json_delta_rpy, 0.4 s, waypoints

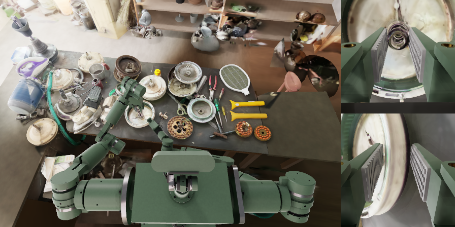R 500 182 47, 66 36 -65, -43 -53 -73, 30. L 564 259 89, 10 -1 -99, -17 -99 -1, 23. Camera -94 17 1238, 48 3 -88, 1 -100 -2

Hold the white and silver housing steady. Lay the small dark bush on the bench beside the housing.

{"right": {"position": {"x": 1.3, "y": -1.4, "z": 0.1}, "rotation": {"roll": 0.0, "pitch": 0.0, "yaw": -0.2}, "grip": 0.58}, "left": {"position": {"x": -3.1, "y": -3.0, "z": 4.3}, "rotation": {"roll": -0.1, "pitch": -0.1, "yaw": 0.0}, "grip": 0.21}}
